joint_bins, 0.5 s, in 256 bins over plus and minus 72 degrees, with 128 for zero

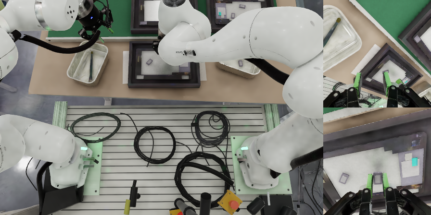R joints 40 5 6 -128 0 135 57, 374 -18 59, 0 3 -100, -18 -98 -3, 15. L joints -17 -24 -3 -143 -17 126 -52, 405 221 173, 5 -25 -97, 66 -72 22, 39. Camera -144 10 973, 31 0 -95, 0 -100 0

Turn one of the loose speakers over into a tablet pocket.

118 118 123 119 205 137 54 0 123 136 135 130 80 130 108 123
